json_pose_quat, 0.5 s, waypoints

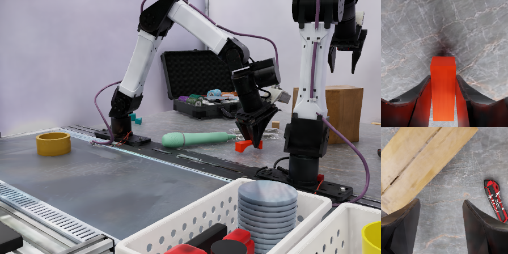R 371 -227 234, 55 12 -82, 20 -98 0, 49. L 167 -71 32, 39 -15 -91, -34 -94 1, 25. Camera -809 -694 339, 73 64 -23, 66 -75 0
{"right": {"position": [0.371, -0.227, 0.234], "rotation": [0.031, -0.950, -0.097, -0.294], "gripper": 0.049}, "left": {"position": [0.167, -0.071, 0.032], "rotation": [0.043, 0.963, -0.165, 0.211], "gripper": 0.025}}

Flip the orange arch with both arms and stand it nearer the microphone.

{"left": {"position": [0.167, -0.070, 0.025], "rotation": [0.037, 0.963, -0.166, 0.207], "gripper": 0.050}}
